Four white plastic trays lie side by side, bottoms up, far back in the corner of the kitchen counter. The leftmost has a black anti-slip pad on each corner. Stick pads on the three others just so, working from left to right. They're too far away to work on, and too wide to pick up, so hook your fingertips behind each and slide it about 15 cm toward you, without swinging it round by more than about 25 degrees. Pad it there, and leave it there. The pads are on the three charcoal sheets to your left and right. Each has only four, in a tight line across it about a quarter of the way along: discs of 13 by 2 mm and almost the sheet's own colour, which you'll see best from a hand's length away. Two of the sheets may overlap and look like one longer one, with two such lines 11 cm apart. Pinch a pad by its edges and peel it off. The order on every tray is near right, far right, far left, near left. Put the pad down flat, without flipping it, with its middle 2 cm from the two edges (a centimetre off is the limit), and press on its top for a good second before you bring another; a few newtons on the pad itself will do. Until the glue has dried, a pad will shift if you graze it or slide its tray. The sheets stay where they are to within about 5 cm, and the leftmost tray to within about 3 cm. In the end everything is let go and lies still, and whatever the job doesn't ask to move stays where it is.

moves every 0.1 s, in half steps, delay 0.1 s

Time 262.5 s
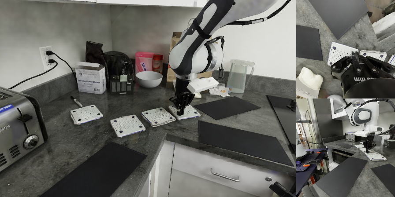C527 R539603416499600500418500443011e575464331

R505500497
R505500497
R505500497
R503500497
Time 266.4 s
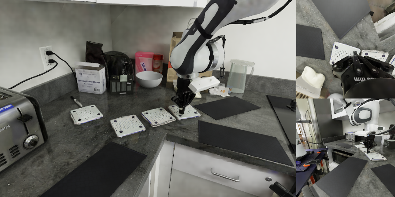C527 R541602417500600502418501442000e575463331

R497518491
R496522493
R495526494
R495530496
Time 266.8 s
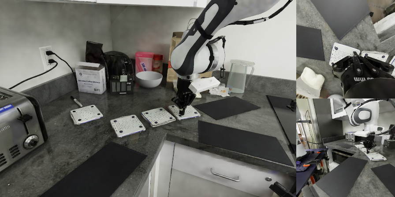C527 R541603416500600501418500442000e575464331

R494528498
R496524501
R495522503
R495522503
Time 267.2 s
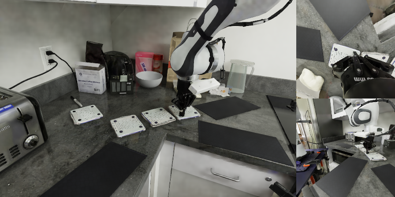C527 R541604416500600500418500442000e575463331

R495522503
R495522503
R495522503
R495522503
R495522503
R495520503
R495520503
R495520503
R495520503
R495520503
R495520503
R495520503
R495520503
R495520503
R495520503
R495502503
R495484503
R491454503503502503500
R488424505507504504500
R473390513512508508528
R459364517515512511528
R445358517519516512540
R435362516519518512540
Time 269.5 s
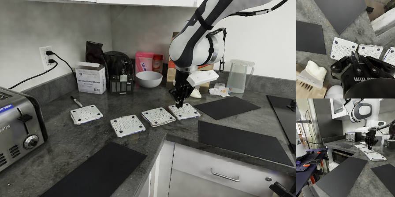C527 R535590421495600508417500445021e575459327

R431372514519518512540
R426380517519518512540
R435398514515516511540
R445414510512514510539
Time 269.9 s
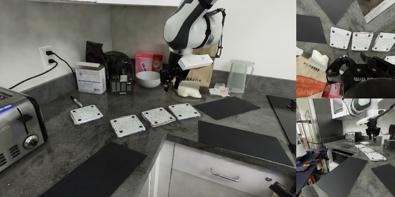C527 R525574426490598519413501450058e575454321

R467440507506510506529
R482460503505508504520
R492474500501506502511
R494480498
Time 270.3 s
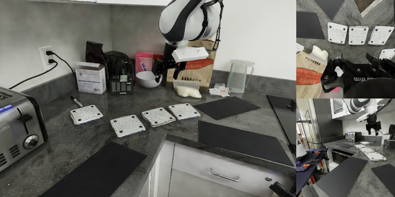C527 R521569427489597522412500452087e574452319

R495480496
R495480496
R495482496
R497484497
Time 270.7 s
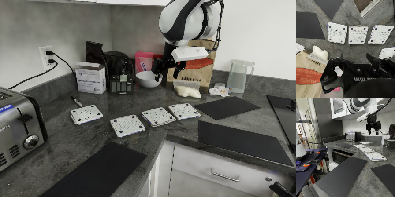C527 R520568427488597522411500453088e574452318

R499490496
R504498495
R506502494
R508504494
